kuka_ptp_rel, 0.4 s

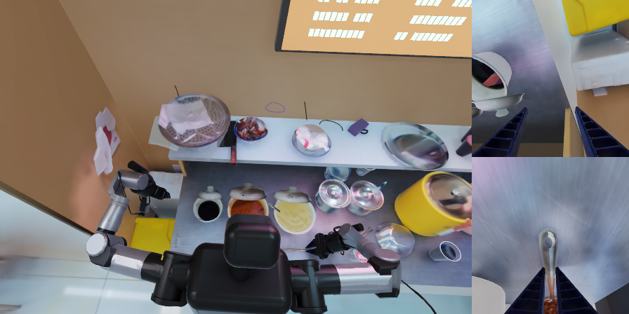R joints -18 -93 58 -93 -135 45 -28, 196 -364 12, -1 44 -90, -100 -2 1, 15. L joints -23 81 -2 -94 92 88 -86, 378 398 199, 12 -20 -97, 30 94 -15, 63. Camera -96 19 1336, 54 2 -84, 5 -100 1

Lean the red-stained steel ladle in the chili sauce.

R: PTP_REL {A1 -1.11, A2 -5.48, A3 -0.95, A4 -5.35, A5 -1.00, A6 0.96, A7 3.10}
R: GRIP(0.0)
L: GRIP(64.0)
